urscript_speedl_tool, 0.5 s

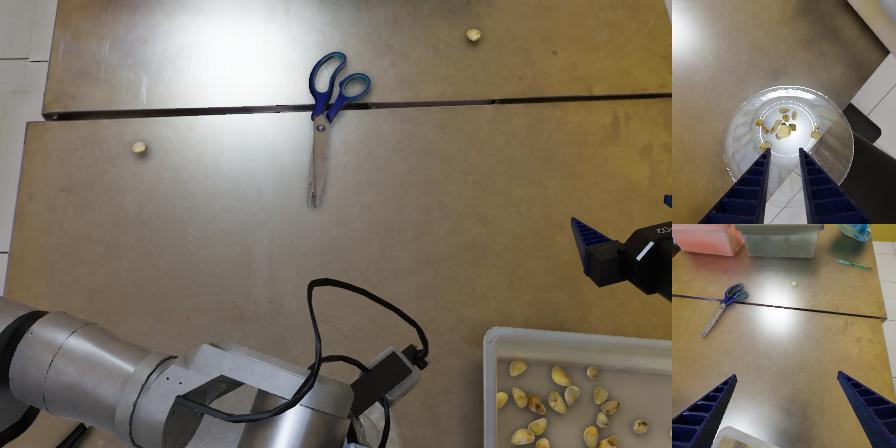R 302 632 291, -24 61 75, 96 4 27, 103. L 20 777 86, 20 97 16, 65 -1 -76, 30. Camera 864, 2 92 40, 100 -2 0

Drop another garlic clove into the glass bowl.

speedl(in_tool([0.000, 0.000, 0.000, 0.00, 0.00, 0.00]), a=5) # right
rq_move(0) # right
speedl(in_tool([0.027, -0.156, -0.036, 0.10, 0.10, -0.22]), a=5) # left
rq_move(179) # left
